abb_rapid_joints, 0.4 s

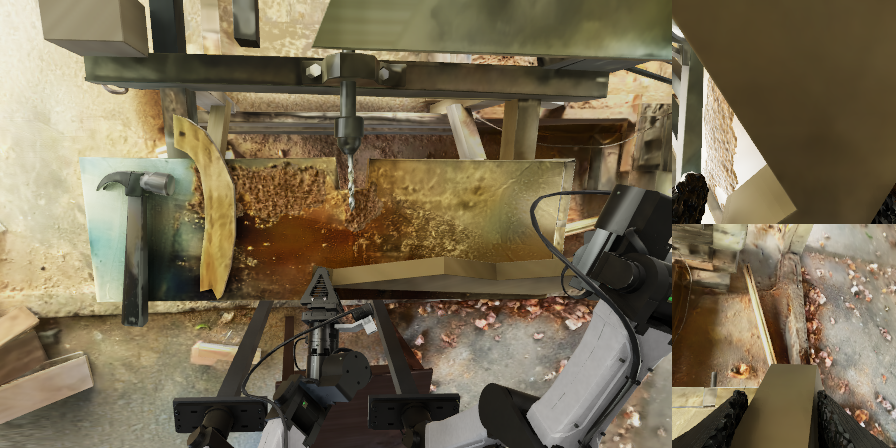R joints -19 143 149 -95 49 66, 405 -492 180, -24 -71 -66, -96 5 29, 36. L joints -49 102 45 9 -36 45, 337 -18 44, 79 -3 -61, -60 -18 -78, 76. Camera 579 -21 708, -19 -3 -98, 0 -100 3
T_ROB_R: MoveAbsJ [-19.4,142.9,149.5,-95.1,48.8,65.8], vmax, fine, tool0;
T_ROB_R: g_MoveTo 35.7;
T_ROB_L: MoveAbsJ [-48.8,102.5,45.0,9.5,-35.6,45.4], vmax, fine, tool0;
T_ROB_L: g_MoveTo 76.1;

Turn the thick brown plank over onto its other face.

T_ROB_R: MoveAbsJ [-19.0,142.2,148.1,-93.6,47.7,65.7], vmax, fine, tool0;
T_ROB_R: g_MoveTo 29.2;
T_ROB_L: MoveAbsJ [-48.9,102.4,45.0,10.0,-36.6,45.4], vmax, fine, tool0;
T_ROB_L: g_MoveTo 34.9;
